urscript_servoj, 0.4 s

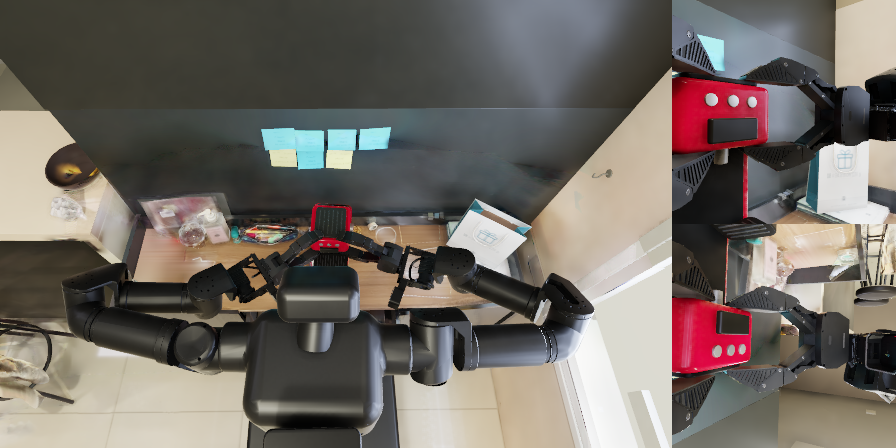R joints -38 -90 66 -137 33 -17 -20, 317 -48 315, 34 94 0, -3 1 100, 71. L joints 85 101 50 -160 -30 30 13, 322 0 315, 60 -80 1, 0 -2 -100, 70. Camera -170 -33 1296, 48 -1 -88, 0 -100 1
servoj([-0.6625, -1.5662, 1.1505, -2.3877, 0.5710, -0.2983, -0.3433]) # right
rq_move(88) # right
servoj([1.4778, 1.7687, 0.8659, -2.7841, -0.5228, 0.5288, 0.2353]) # left
rq_move(89) # left

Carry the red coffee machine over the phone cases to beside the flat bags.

servoj([-0.6667, -1.6264, 1.1489, -2.3411, 0.5525, -0.3746, -0.4050]) # right
rq_move(187) # right
servoj([1.5126, 1.9329, 0.8973, -2.7889, -0.5120, 0.6929, 0.2347]) # left
rq_move(187) # left
